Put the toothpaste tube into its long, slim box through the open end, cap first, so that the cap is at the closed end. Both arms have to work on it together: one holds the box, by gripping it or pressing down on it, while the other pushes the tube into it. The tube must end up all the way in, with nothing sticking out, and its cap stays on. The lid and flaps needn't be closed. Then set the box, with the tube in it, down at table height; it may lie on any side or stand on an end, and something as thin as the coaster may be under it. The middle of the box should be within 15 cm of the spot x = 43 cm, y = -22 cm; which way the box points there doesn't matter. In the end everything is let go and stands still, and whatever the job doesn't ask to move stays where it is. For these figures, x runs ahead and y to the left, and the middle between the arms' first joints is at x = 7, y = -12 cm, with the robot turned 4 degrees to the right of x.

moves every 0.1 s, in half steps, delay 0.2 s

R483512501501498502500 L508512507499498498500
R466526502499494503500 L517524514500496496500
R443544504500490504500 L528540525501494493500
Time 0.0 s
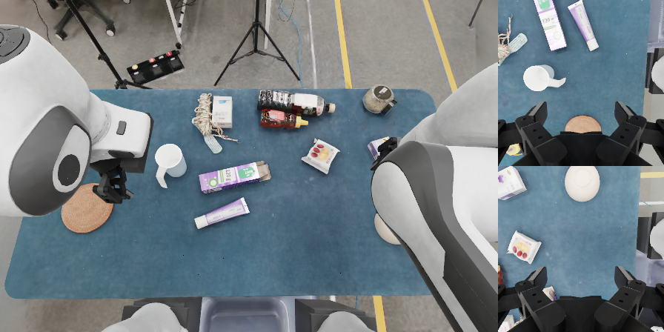C569 R567634290500600498494498400085e562546174 L443631298499600500495500400085e438546180

R423560504499488507500 L541556532500492491500
R414570503497488508500 L548566533499490492500
R414572503497488508500 L550572534498490490500
R414572503497490508500 L552572534498490490500
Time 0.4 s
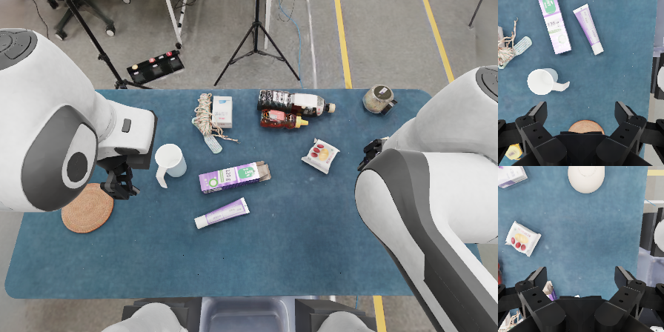C569 R560638291498600499499499400085e563546175 L445634301502600502497502400085e438545183

R417572504498490510500 L550570534498490490500
R417572504498490510500 L550568534498488490500
R417572504497490508500 L550568534500488489500
R416572503495490509500 L550568533500488489500
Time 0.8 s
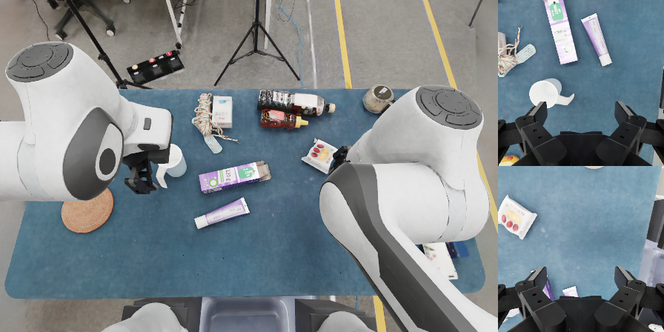C569 R548647291494600498506499400085e565544181 L451643306507600502500502400085e438542191

R416572503495488509500 L550568533500488489500
R414572503495488509500 L550568533498488490500
R417572504497488508500 L550568533499490492500
R417572504497486508500 L550568534499490492500
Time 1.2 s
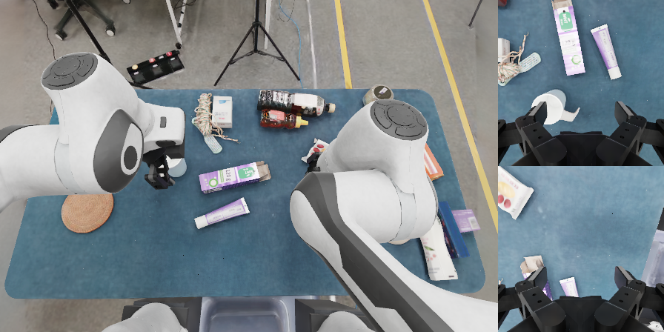C569 R536656292490600497511498401085e565541189 L457651311512599503505502400085e438540201

R417574504497486508500 L551568536498488490500
R417572504495486509500 L552566538498488490500
R416572507495486509500 L551564541498488490500
R415572510496486511500 L552566543500490489500
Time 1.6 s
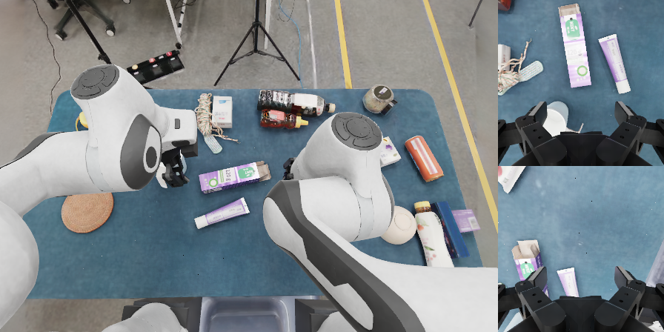C569 R523666292487599496518499402085e562539201 L464661315517598503510502400085e439539212

R414570512496486511500 L552566543500490491500
R413572511495486509500 L550566543500492491500
R411574511495486509500 L549568542499492492500
R411574511497486508500 L549566542500492489500
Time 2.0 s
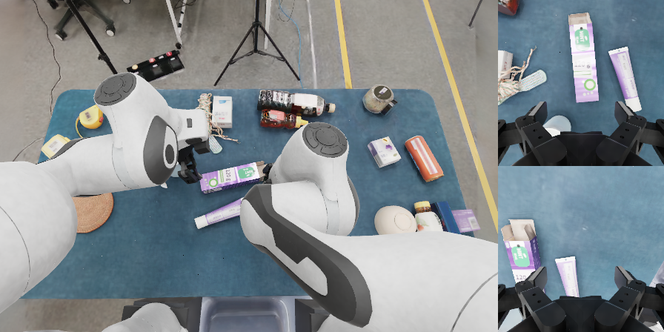C569 R514674293483598495524499403085e559539211 L469667320521598505515502401085e441539222

R415572512497486508500 L547566542500494489500
R422568511497488508500 L544562540500494491500
R432560509497490508500 L538556536499496494500
R441552509496492506500 L534548531500496496500
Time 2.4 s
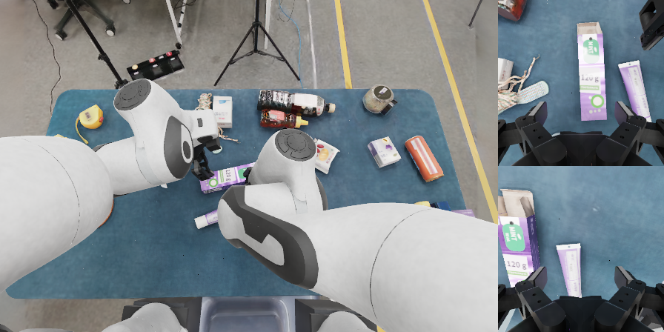C569 R501683294480598493531500405085e552541224 L476676325526596506520501402085e444541234

R451544509498492505500 L527540527
R464532507498494505500 L521530521
R469528505498496505500 L519526518501498497500
R473526503 L517522514
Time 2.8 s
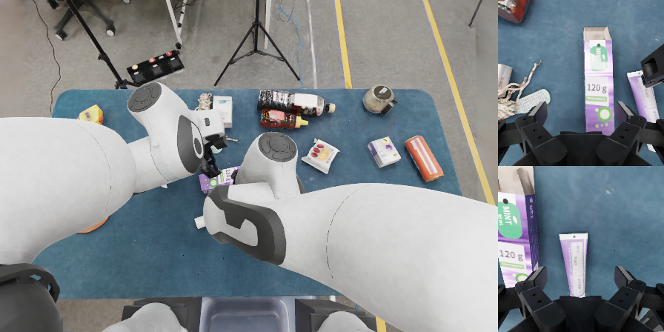C569 R495688295479597492535500406085e549544231 L479681328527596506521500402085e446543240

R472524501 L517522514502498495500
R472524501499496503500 L516524512
R471524500 L516524512
R472526501 L515524513
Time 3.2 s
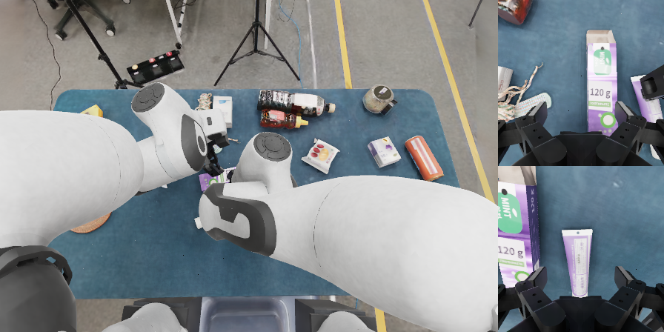C569 R492690295478597491536500407085e547545235 L480683330529595506523500403085e447545243

R476524500500496504500 L515522513
R480520500 L511518510
R487516499 L510516509
R489514500 L508514507
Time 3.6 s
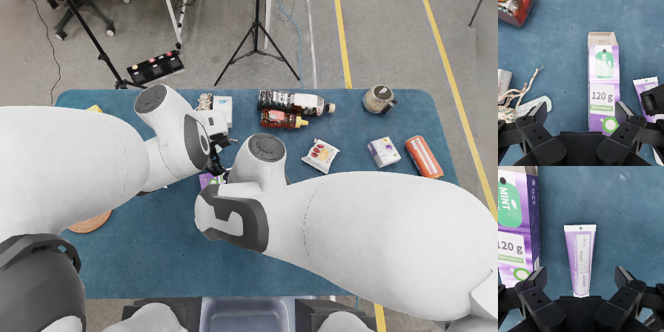C569 R489692295477597491537500407085e546546237 L481684330529595506523499403085e447545245

R492512501 L507512506
R491512500 L507512506
R494510501 L507512506
R496508500 L506512504
